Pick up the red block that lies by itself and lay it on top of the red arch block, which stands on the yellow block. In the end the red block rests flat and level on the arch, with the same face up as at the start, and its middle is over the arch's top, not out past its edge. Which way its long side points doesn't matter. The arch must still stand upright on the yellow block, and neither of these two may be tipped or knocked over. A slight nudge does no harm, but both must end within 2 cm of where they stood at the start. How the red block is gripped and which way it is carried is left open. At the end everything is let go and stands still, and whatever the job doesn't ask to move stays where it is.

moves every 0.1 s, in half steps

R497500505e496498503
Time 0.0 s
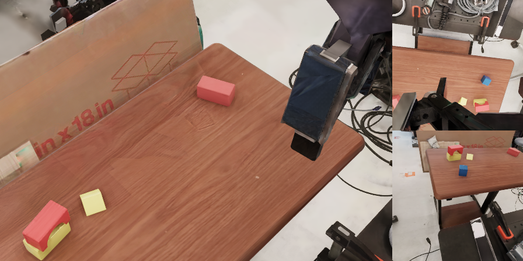C551 R525588320492600495442491419088e619519242

R490502519e483490511
R478504543501498498500e464480526
R462506573e439468547
R449512606503494499500e412458569
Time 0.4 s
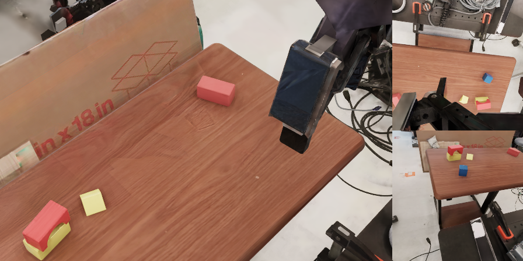C551 R523589323492600495441491420088e616518243

R437522637504492497500e388452593
R431536662503490495500e367454616
R427556683504490493500e352462639
R426576701502488492500e344478660
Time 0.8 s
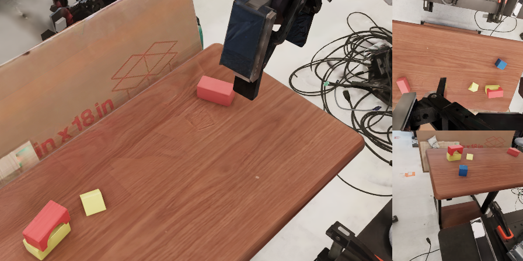C551 R514595344492600498444493418088e600512258

R429598713502486492500e343498675
R437620720502486492500e345520688
R447640723502486492500e352544691
R458656717503484490500e364566691
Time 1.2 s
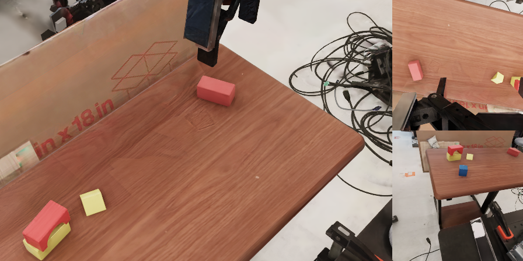C551 R507613373495600498448496415088e580513281

R470668708504484493500e380584686
R481674691504484493500e397600674
R491674672503484495500e416610659
R498668650503486495500e433612641
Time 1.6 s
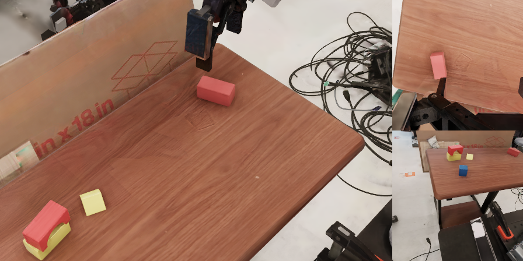C551 R507640398498600498453498412088e566525304

R502652630504486497500e449610620
R502630607504488497500e462598598
R501598584504488497500e474582575
R499562563504492500500e485558551
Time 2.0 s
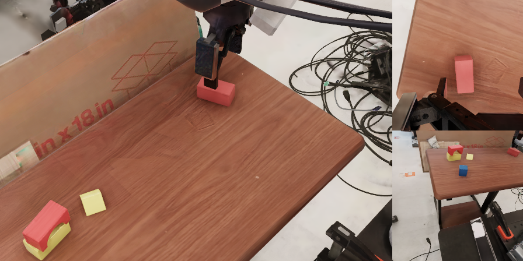C551 R509661410500600498456499410088e560538318

R493526544504494500500e493534530
R490502531504494502500
R489490521504494502500
R492488516
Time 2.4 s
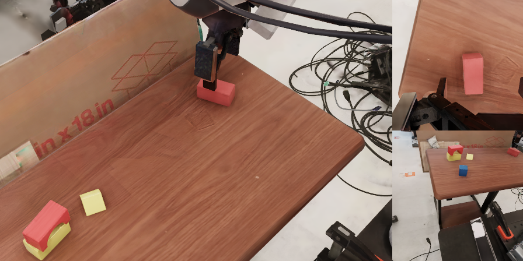C551 R509664413500600499457499410088e559542321

R495490513
R498492512
R499494511
R501496507
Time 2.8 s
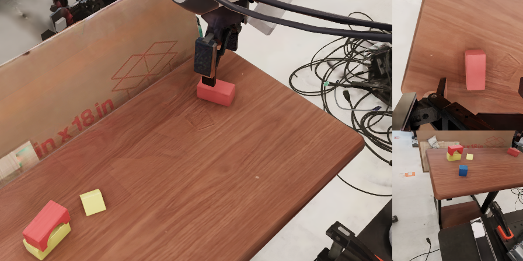C551 R508663415500600500459500409088e559542321

hold
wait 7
R497516501500498500500
R494534503498494499500
R492556503500494500500
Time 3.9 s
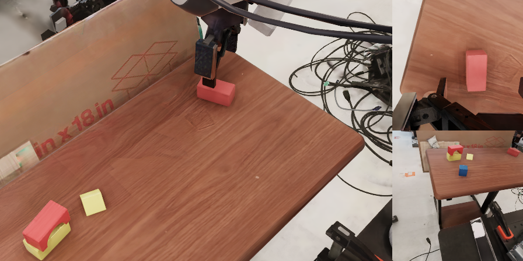C551 R508665415500600499460499408088e559543322

R490574506
R492570507
R494560508
R494540511
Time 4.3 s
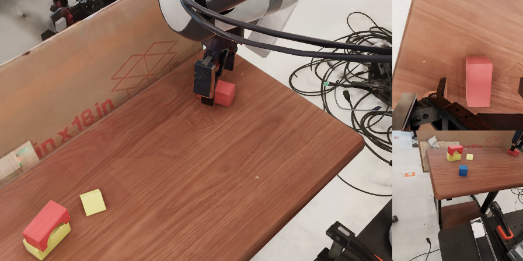C551 R507675414500600499461499408088e557548325

R494524511
R495510509504498502460
R496504507504500502460
R496500507502500501460
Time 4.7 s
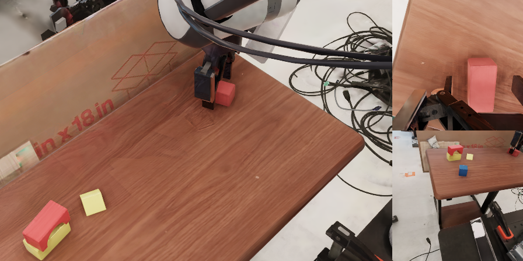C551 R507677415500600499462499408071e557550326

R497500505502500501460
R497500505502500501460
R498502504502500501460
R499502502502500501460
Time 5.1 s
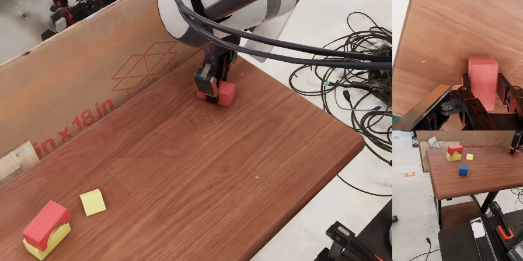C551 R507677415500600499462499408034e556550326

R499502502502500501462
R499500502502500501470
R499500502502500501470
R500502500500500500470
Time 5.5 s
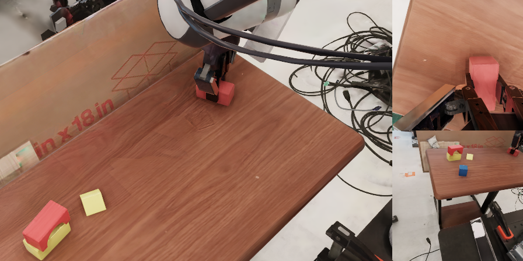C551 R507677416500600500462500408030e556550326

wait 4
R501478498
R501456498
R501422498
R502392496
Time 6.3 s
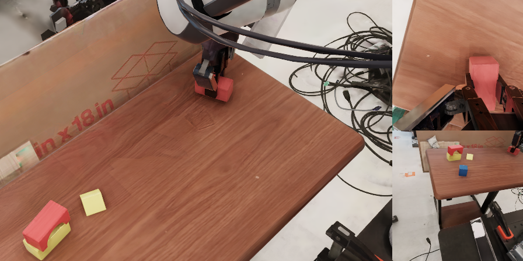C551 R506675417499600501462500408030e557549326

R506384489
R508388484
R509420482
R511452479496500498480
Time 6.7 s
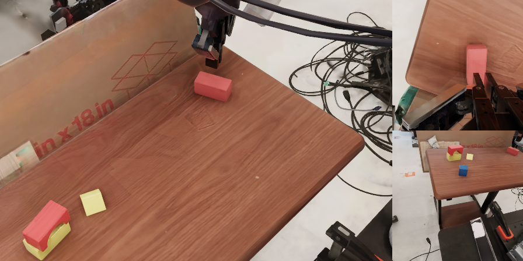C551 R505662418499600502462501408011e559543323

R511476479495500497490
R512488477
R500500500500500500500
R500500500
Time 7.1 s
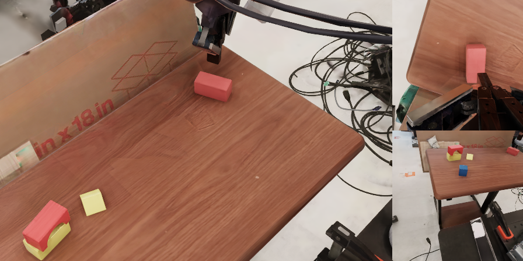C551 R505660418499600502462501408000e559543322

hold
hold
R500500500500500500540
R500500500500500500540
R500500500500500500540
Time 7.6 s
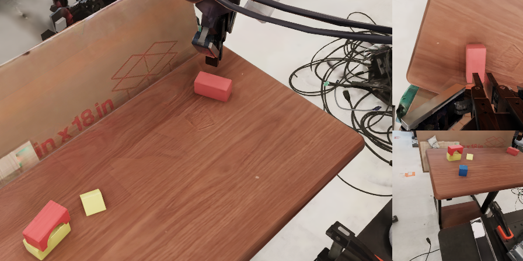C551 R505660418499600502462501408013e559543322

R500500500500500500540
R500500500500500500533
R500500500500500500524
R500500500500500500515
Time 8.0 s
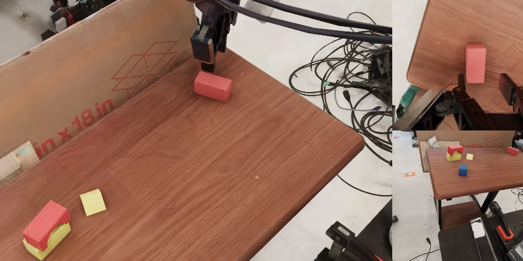C551 R505660418499600502462501408048e559543322

R500500500500500500506
hold
hold
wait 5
R499520502498500499534
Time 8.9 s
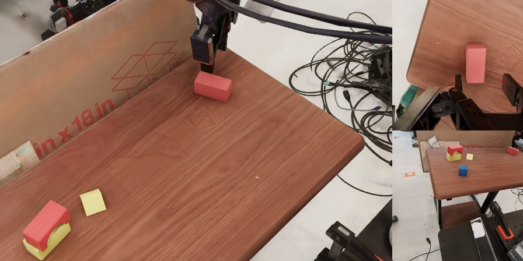C551 R505660418499600502462501408055e559543322

R501542503496500498534
R501558503496500498531
R499564506498500499522
R496556512500500500513
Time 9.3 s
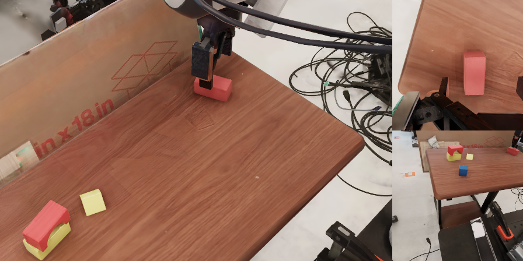C551 R506668416500600499462499408086e558546324

R493546514
R492526516
R492520516
R493516514
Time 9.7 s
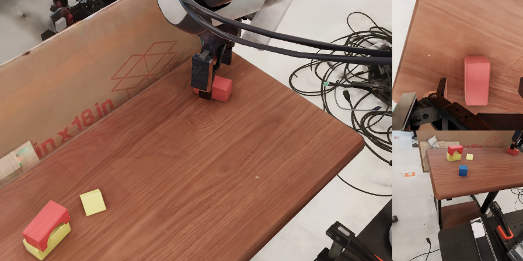C551 R506673417500600499462499408088e557549326

R493516514
R493518514
R493514514
R493514514
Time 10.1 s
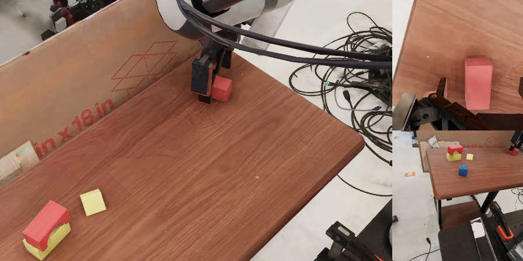C551 R506675417500600499462499408088e556550326

R494516512
R494512512
R494508512
R494504512
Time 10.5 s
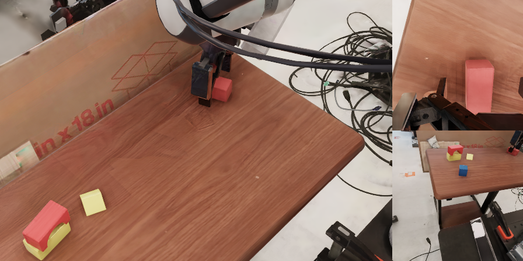C551 R506677417500600499462499408088e556551327

R493500514
R494500512
R498500508
R500502504
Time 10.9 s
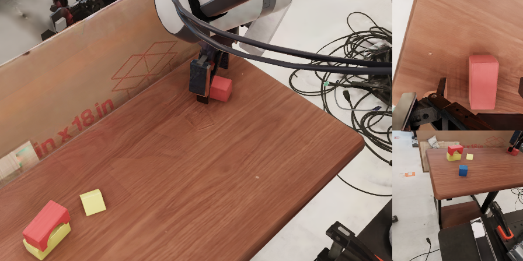C551 R506677418500600500462500408088e556552327

hold
hold
hold
hold
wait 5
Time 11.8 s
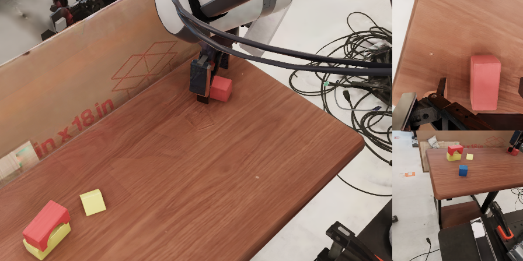C551 R506677419500600500462500408088e556552328

R499498497500500500460
R499498497500500500460
R499498497500500500460
R499498497500500500460
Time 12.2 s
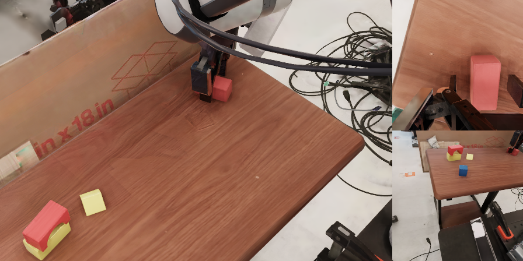C551 R506677419500600500462500408061e556552328

R499498497500500500460
R501498498500500500460
R501498498500500500460
R501498498500500500462
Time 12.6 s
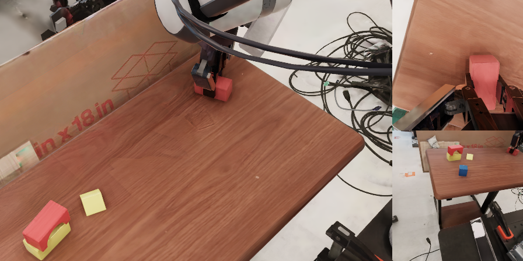C551 R506677419500600500462500408030e556552328

R501498498500500500470
R501498498500500500470
R501498498500500500470
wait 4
R501476498
R501454498
R502422496
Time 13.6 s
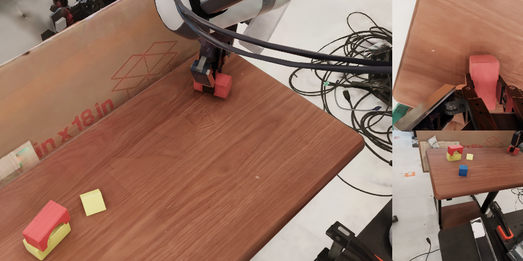C551 R505675420499600501462501408030e556551327

R504398493
R506398488
R508408484
R509444482
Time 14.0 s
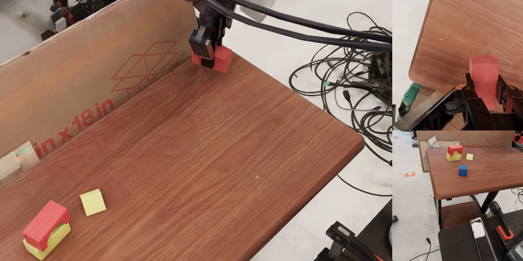C551 R505660421499600502462501408030e558545324

R509474482
R509498482
R508506484
R507506486
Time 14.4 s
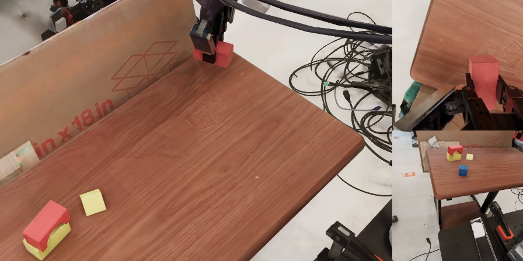C551 R505658420499600501462501408030e559543323

R506502489
R504500493
R503498495
R502498496
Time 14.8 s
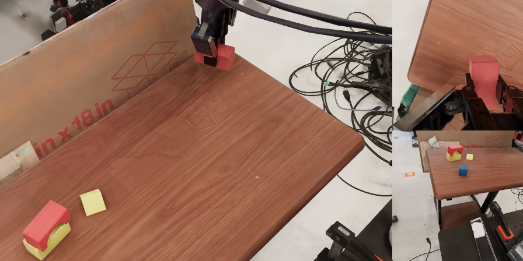C551 R506659419499600500462500408030e559543323

hold
hold
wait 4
R477500483e490498493
R421498440e470492475
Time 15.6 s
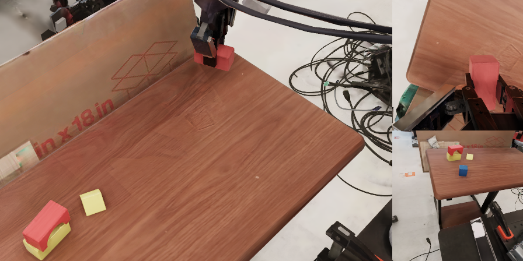C551 R505658418500600500462500407030e559543322

R345494374e445482446
R276492294e422472416
R319492328e439476427
R313490289e438470411
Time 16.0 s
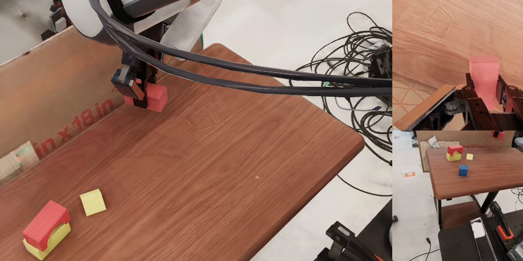C551 R479658395501600498465499406030e549540313

R329490266504506502490e447468402
R383494331504508502490e466476428
R387496310505508503490e469474421
R409496324505508503490e477476427
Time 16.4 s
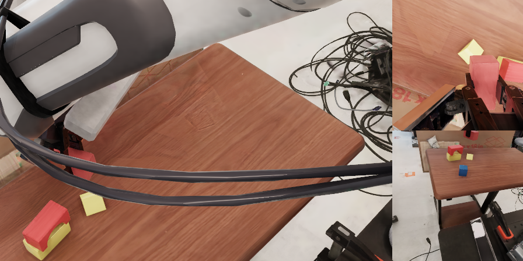C551 R454657358502600498466498406030e541536300

R433498356505508503490e484480440
R460498413505508503490e492486460
R482498470504508505490
R498500512504508505490
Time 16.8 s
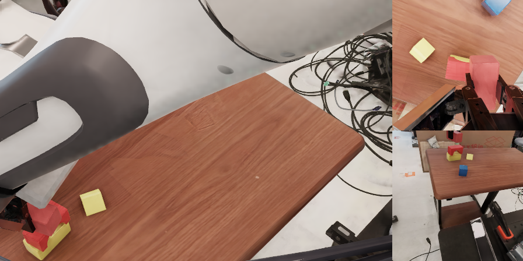C551 R447656340502600498466499406030e539534292

R502502526504508505490
R498502521504508505490
R493502514504506505490
R492502507503504504490
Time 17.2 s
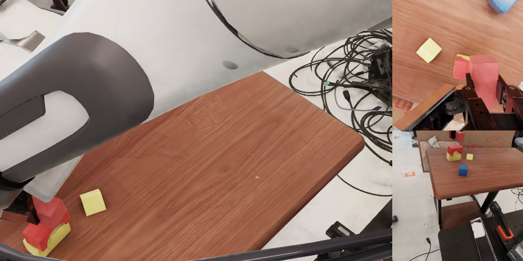C551 R448656343501600499463500407030e540534293

R494502503
R496502503
hold
hold
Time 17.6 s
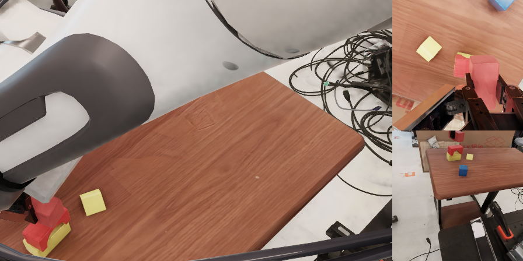C551 R447656344500600500462500407030e540534293

hold
R498510504
R499518506
R499524506
R498528508
R496530507
R495530506
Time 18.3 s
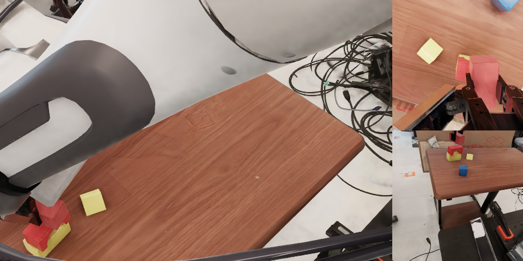C551 R448659344500600500462500408030e539535293

R493526505
R494522503
R494518503
R494514503
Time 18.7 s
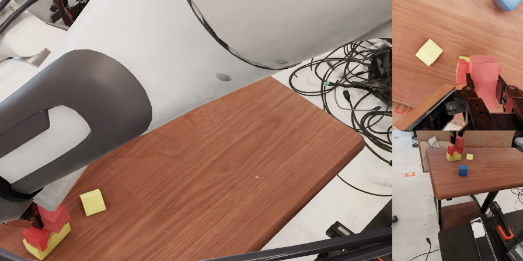C551 R448661344500600500462500408030e539536294

R494510503
R494510503
R494508503
R494508503
